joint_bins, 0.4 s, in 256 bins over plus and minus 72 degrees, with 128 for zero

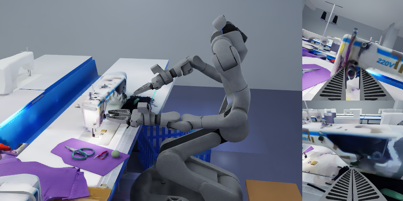R joints -98 -32 2 -157 53 -55 -35, 472 -151 144, 86 18 -47, 20 -98 -1, 0. L joints 98 -3 12 -106 -11 -17 8, 554 158 120, 100 5 5, 3 -94 34, 35. Camera 110 1778 810, 13 -93 -34, -99 -14 0

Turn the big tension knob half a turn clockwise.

128 128 128 128 128 128 128 0 128 128 128 129 128 127 127 58
